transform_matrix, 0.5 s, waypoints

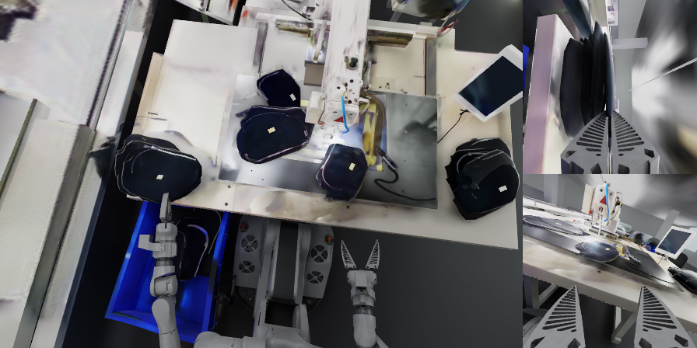R 373 -258 502, 94 1 -34, 13 -94 33, 119. L 440 523 552, 98 21 -8, 7 2 100, 2. Camera 289 110 1719, 24 5 -97, 15 -99 -1
right matrix: 0.319 0.131 0.939 0.373 0.354 -0.935 0.011 -0.258 0.879 0.329 -0.345 0.502; gripper: 0.119
left matrix: -0.209 0.074 0.975 0.440 0.978 0.016 0.209 0.523 0.000 0.997 -0.076 0.552; gripper: 0.002

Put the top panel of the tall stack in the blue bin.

left matrix: -0.209 0.055 0.976 0.377 0.978 0.009 0.209 0.523 0.002 0.998 -0.056 0.605; gripper: 0.000
